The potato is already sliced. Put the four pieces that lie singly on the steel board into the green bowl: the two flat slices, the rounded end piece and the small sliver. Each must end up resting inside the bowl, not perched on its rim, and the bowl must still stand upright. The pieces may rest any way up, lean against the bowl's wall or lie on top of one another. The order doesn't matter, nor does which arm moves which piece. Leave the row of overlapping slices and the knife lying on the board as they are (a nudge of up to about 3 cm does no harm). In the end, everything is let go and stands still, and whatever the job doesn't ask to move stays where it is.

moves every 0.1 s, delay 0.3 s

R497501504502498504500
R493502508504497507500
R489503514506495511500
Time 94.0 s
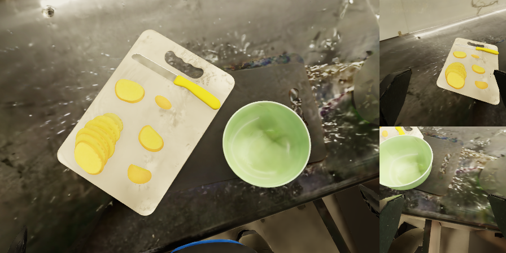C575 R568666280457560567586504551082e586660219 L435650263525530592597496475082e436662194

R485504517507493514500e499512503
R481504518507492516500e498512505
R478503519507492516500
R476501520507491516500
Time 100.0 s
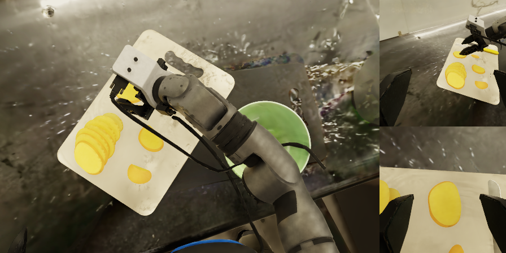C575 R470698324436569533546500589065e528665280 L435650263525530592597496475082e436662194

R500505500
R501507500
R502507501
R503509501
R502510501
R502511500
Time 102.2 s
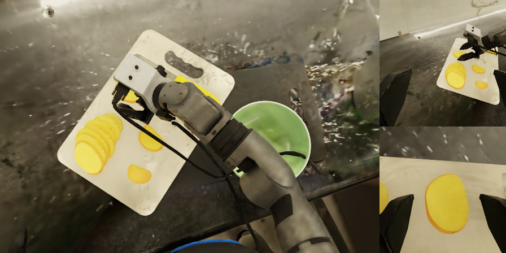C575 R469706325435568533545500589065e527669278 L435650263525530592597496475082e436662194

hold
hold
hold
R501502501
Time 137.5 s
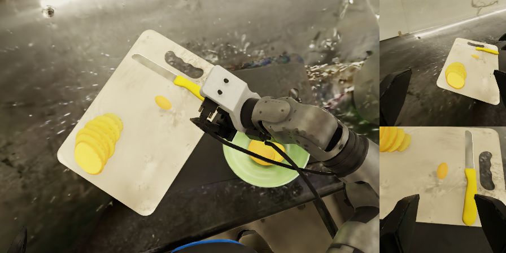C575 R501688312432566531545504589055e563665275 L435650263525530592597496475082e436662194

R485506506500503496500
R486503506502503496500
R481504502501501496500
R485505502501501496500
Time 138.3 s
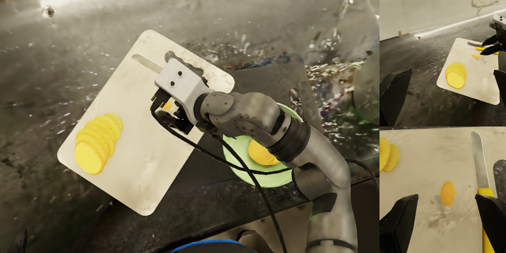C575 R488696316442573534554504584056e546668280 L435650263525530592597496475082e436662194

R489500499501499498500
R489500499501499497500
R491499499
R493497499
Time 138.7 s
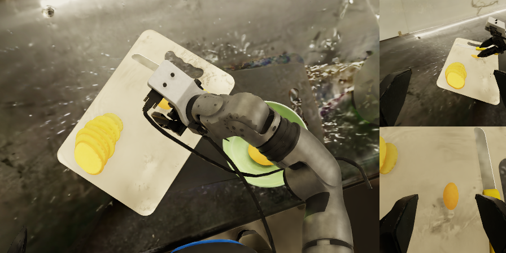C575 R486698316445576535556503583056e543668280 L435650263525530592597496475082e436662194

R495495499
R494494498502498500500
R494494498502498500500
R493494498502498501500
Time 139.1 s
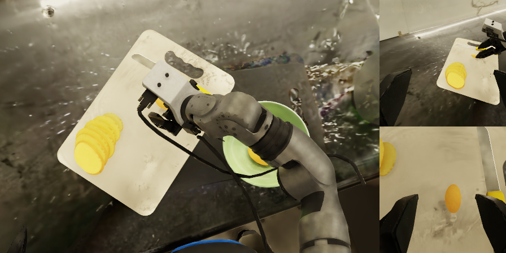C575 R485699317447577535557502582056e541668280 L435650263525530592597496475082e436662194

R495495498
R497497499
R498498499
R498499500
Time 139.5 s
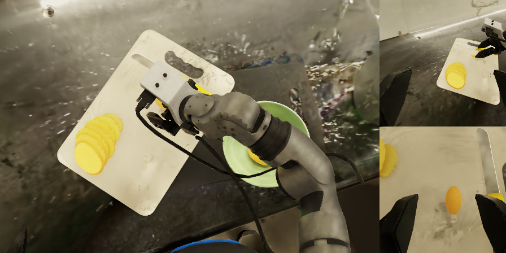C575 R484698317447577536557501582056e541668281 L435650263525530592597496475082e436662194

hold
hold
R501508500
R502514500
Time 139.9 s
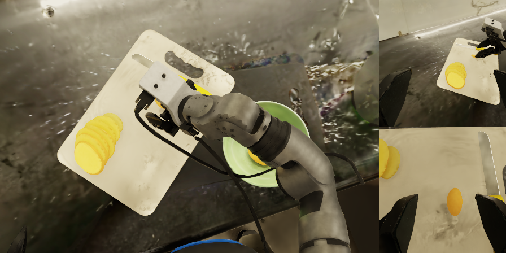C575 R484698316446576536556500583056e541668281 L435650263525530592597496475082e436662194

R502515500
R503514501
R502511501
R502511501
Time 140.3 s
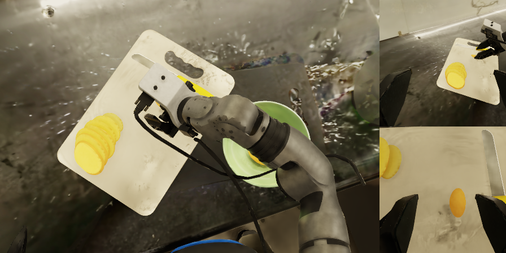C575 R483700316445576535556501583056e541669280 L435650263525530592597496475082e436662194

R502510501
R502510500
R502510500
R502509500
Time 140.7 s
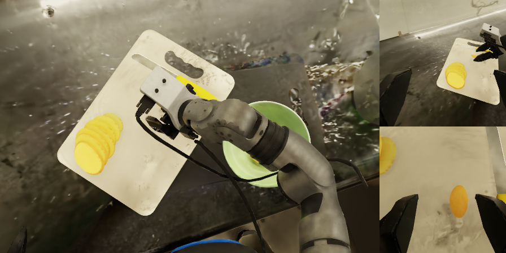C575 R483703316445576536556501583056e542670280 L435650263525530592597496475082e436662194

R502508500
R502507500
R502506501
R502505501
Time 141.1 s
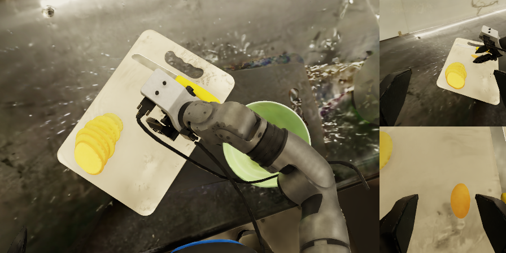C575 R483705316445576536556501583056e542671279 L435650263525530592597496475082e436662194

R502504500
R502504500
R502504500
R502504500
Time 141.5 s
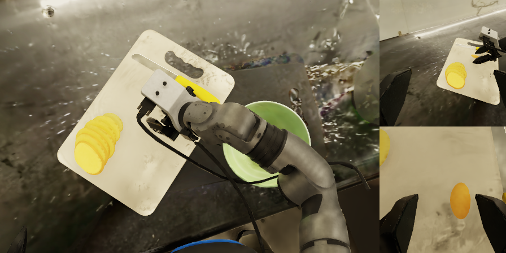C575 R483706316445576536556501583056e542672279 L435650263525530592597496475082e436662194

R502503499
R502503499
R502503499
R502503499
R502503499
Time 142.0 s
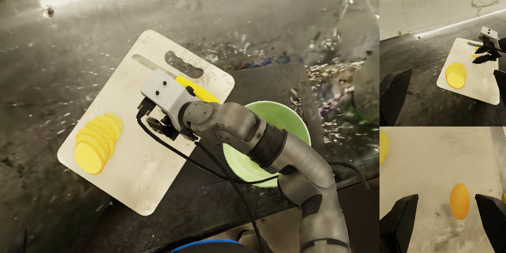C575 R483706317445575536556501583056e542672279 L435650263525530592597496475082e436662194

R502502499
R503503498
R503503498500500499460
R503502498500500499460
R501502497499499499460
R501502497498499499475
R500503497498499499485
R500503497499499499485
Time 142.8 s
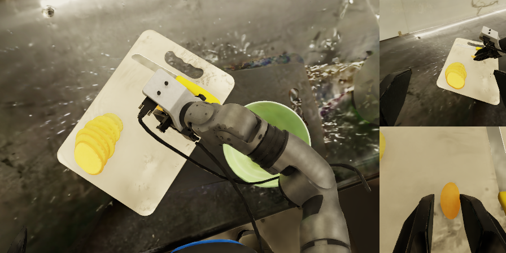C575 R484706317446575538557499582020e542672279 L435650263525530592597496475082e436662194

R500503497499499499485
R500496497
R499490497
R499477498
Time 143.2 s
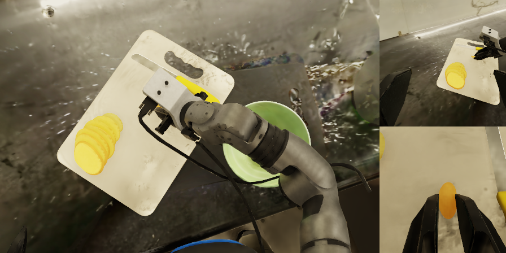C575 R484706317446575538556499583016e542672279 L435650263525530592597496475082e436662194

R498466500
R497471501501500502489
R498483501501500502495
R498491502501500502495
R498492502501500502495
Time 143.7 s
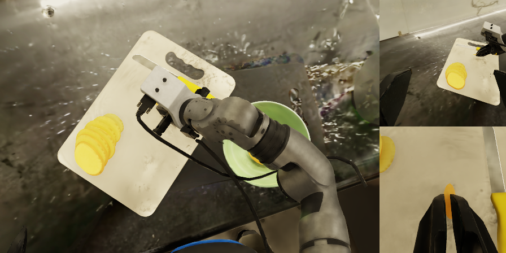C575 R484700316447577535555500583006e541669280 L435650263525530592597496475082e436662194

R498492503
R498492503
R498493502
R498495501
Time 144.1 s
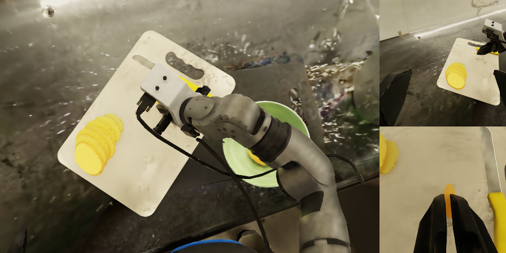C575 R485699316447578535556500583006e541668280 L435650263525530592597496475082e436662194

R499497501
R499498501
hold
hold
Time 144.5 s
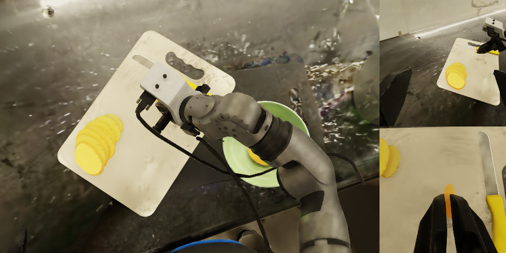C575 R484698316446577535556501583005e541667281 L435650263525530592597496475082e436662194

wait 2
R507496498499499503496
R513490496497499506496
R521483491496497511496
R523481486494495512496
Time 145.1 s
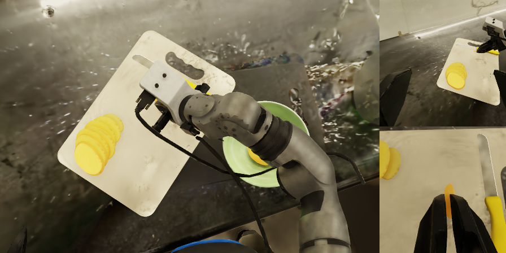C575 R484697316446576536556501583005e542667281 L435650263525530592597496475082e436662194

R527478484495494513496
R526476481496493512496
R528476480498494510496
R528476479499494509496
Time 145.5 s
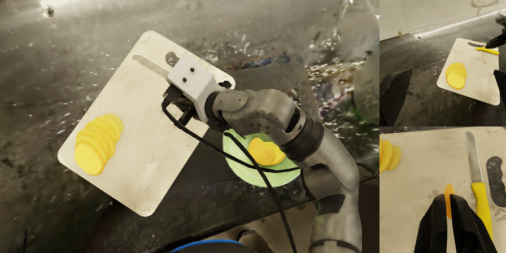C575 R493691315437571532554510584005e552667279 L435650263525530592597496475082e436662194

R528478479500494507496
R529478479501494505496
R518486485501496503496e522488485
R520489485501497500496e521486483
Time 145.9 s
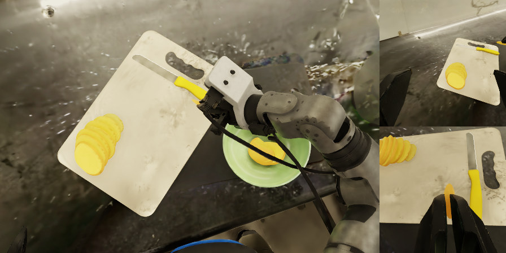C575 R504683310428564527547517586005e564665275 L435650263525530592597496475082e436662194

R523491483502497498496
R532501481502498492496
R533508482502498489496
R523509489501499491496
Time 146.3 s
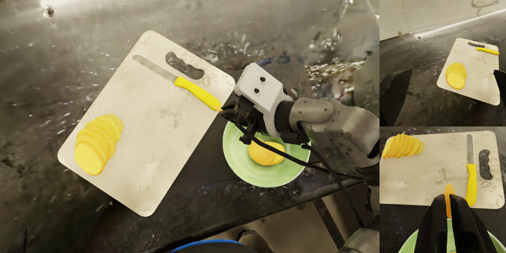C575 R513677306426562525544515589005e573660269 L435650263525530592597496475082e436662194

R519518494499501490496
R516525494497501490496
R519531493496502488496
R517526495497502490496
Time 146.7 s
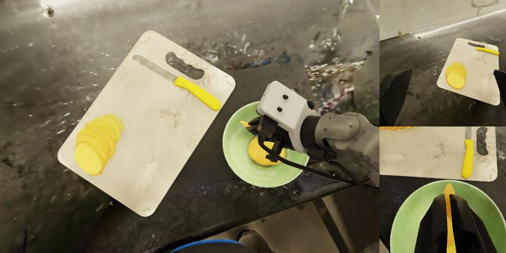C575 R522679300432569525542509590005e579656262 L435650263525530592597496475082e436662194

R513521496497502493496
R511518496497502494496
R509516496497501495496
R509514497497501495496
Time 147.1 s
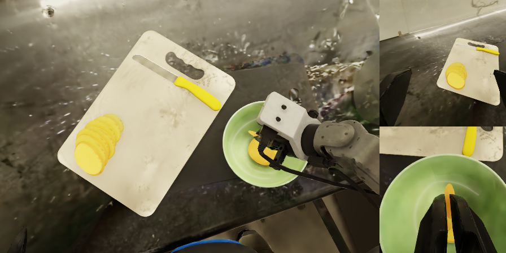C575 R527687298441577523543507590005e580657260 L435650263525530592597496475082e436662194

R509513498497502496496
R508512497497502496496
R507512497497502497496
R507512497498502496496
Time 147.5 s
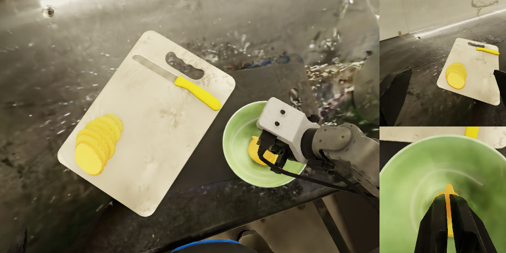C575 R528691297444580521543506590005e581657259 L435650263525530592597496475082e436662194

R508512498498502497496
R506509498498501497522
R505506499498501498522
R504504500499501499516
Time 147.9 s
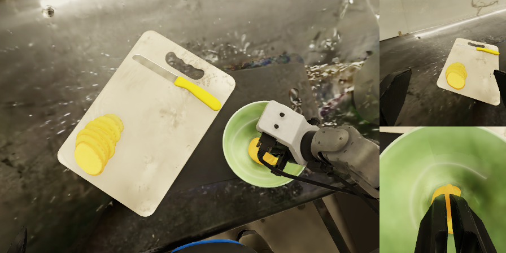C575 R529693296447582520544507590005e581658259 L435650263525530592597496475082e436662194

R504504500
R504503500
R504503500
R503502500
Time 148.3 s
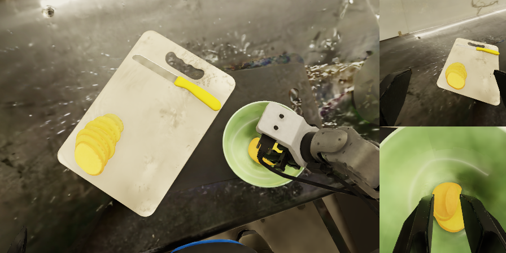C575 R530694296447583520544507590025e581658259 L435650263525530592597496475082e436662194

R503502500
R502501501
hold
hold
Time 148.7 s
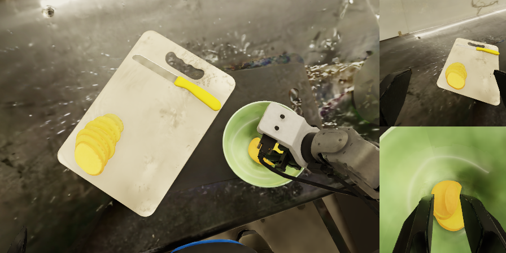C575 R530695295448583519544507589025e581658259 L435650263525530592597496475082e436662194

hold
R499490498501499501500
R500480496502498502500
R499465491503497504526
R497457487502496506526
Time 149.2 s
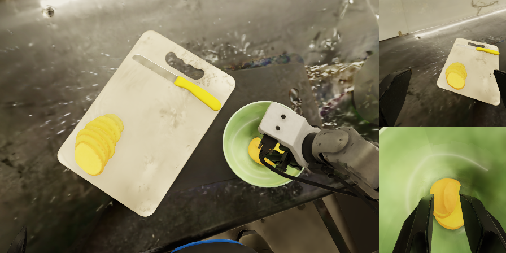C575 R531695296448583520545506589025e581657258 L435650263525530592597496475082e436662194

R497455487502497506540
R498458488502498505533
R499474492500499503520
R499488496499499502505
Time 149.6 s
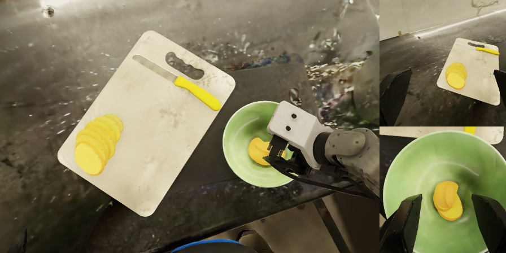C575 R532683294445581522542504590055e583652256 L435650263525530592597496475082e436662194

R499498498
hold
hold
hold
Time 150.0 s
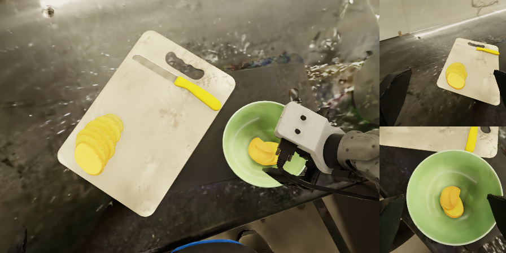C575 R531675291442578522540504592081e583647254 L435650263525530592597496475082e436662194

hold
hold
hold
hold
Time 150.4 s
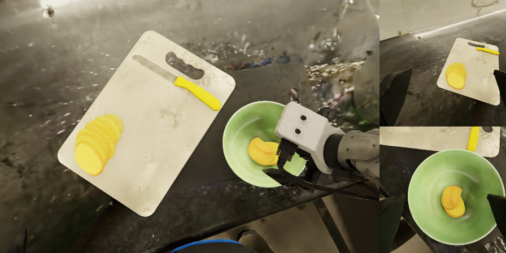C575 R531675291442579521540505592081e583647254 L435650263525530592597496475082e436662194

hold
hold
hold
hold
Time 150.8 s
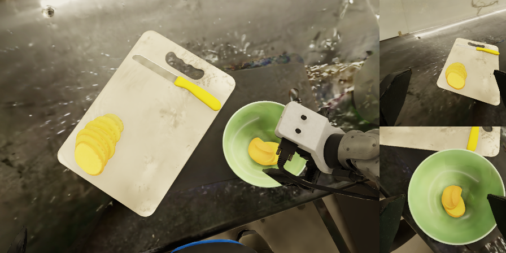C575 R531675291442579521540505591081e583647254 L435650263525530592597496475082e436662194

hold
hold
hold
hold
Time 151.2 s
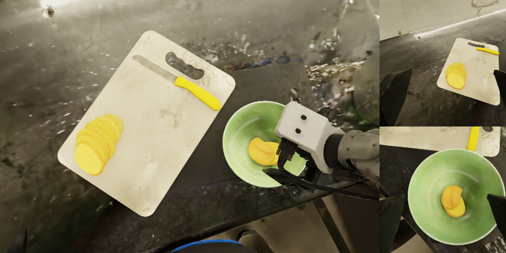C575 R531675291442579521540505591081e583647254 L435650263525530592597496475082e436662194

hold
hold
hold
hold
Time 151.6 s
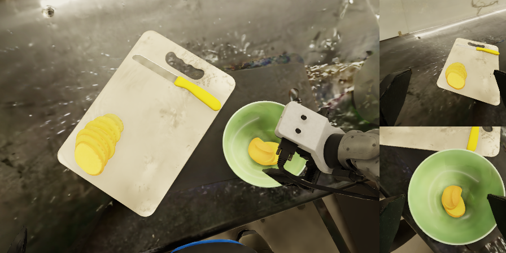C575 R531675291442579521540505591081e583647254 L435650263525530592597496475082e436662194

done
